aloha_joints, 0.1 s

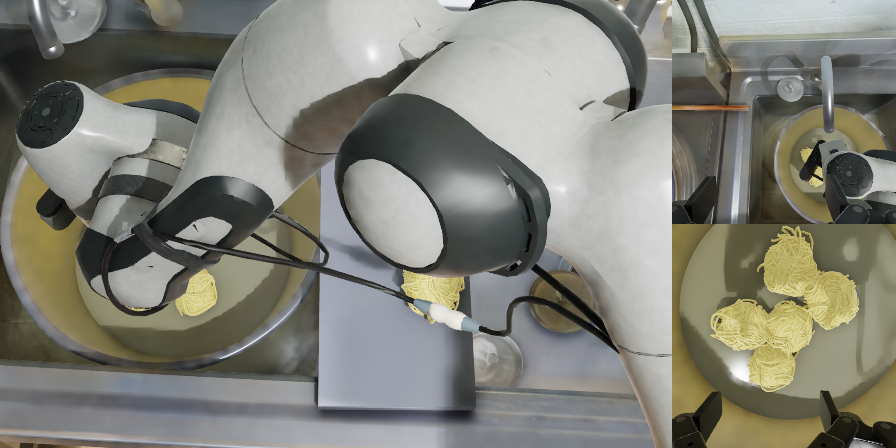R joints 36 56 21 -98 -33 137 21, 342 182 -112, -3 -17 -98, 82 -56 7, 83. L joints 3 -63 6 -161 3 124 8, 350 355 385, 46 0 -89, -3 -100 -2, 90. Camera -39 -14 950, 38 1 -92, 3 -100 0
[0.049, -1.101, 0.110, -2.802, 0.060, 2.172, 0.134, 1.00, 0.629, 0.972, 0.365, -1.708, -0.573, 2.383, 0.374, 0.93]

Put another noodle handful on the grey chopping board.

[0.049, -1.101, 0.110, -2.802, 0.060, 2.172, 0.134, 1.00, 0.620, 1.016, 0.372, -1.680, -0.566, 2.398, 0.360, 0.93]
